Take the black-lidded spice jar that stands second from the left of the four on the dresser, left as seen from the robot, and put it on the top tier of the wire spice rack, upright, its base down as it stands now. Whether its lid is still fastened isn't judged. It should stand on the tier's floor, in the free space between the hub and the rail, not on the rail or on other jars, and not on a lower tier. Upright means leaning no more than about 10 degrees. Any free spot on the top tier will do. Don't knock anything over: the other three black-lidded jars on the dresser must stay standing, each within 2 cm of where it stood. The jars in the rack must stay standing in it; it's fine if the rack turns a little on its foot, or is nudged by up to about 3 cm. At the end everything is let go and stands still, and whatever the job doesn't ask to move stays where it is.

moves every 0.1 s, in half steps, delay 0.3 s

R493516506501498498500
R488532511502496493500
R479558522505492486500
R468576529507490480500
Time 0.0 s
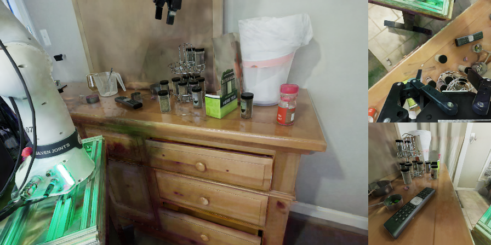C527 R481499431472596510456478587087e394432371

R458584530508486475500
R453586525509484471500
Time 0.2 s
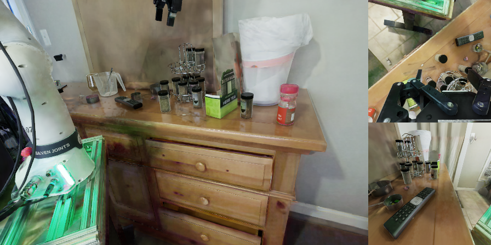C527 R481502432473596510455478587087e394432371

R450584523512484466500
R453578518512484466500
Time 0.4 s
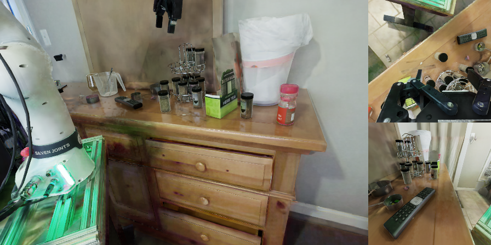C527 R480509436478597510451480585087e391432371

R455578516511482464500
R457580517513482463500
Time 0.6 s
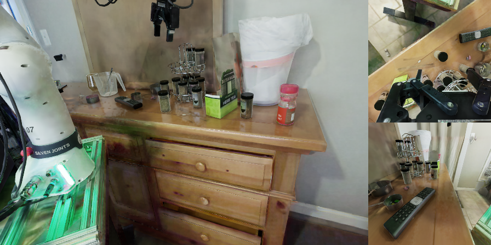C527 R477516438484598511447482583087e387433369

R460572514512484466500
R463574516512484468500
